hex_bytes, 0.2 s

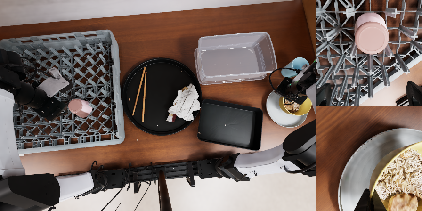R 546 710 187, 33 94 11, 77 -19 -61, 3. L -351 584 112, 0 100 -1, 78 -1 -62, 77. Camera 778, 0 98 19, 100 0 0

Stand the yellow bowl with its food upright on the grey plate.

7F57F9808800800800FFF8008008008008008002DD
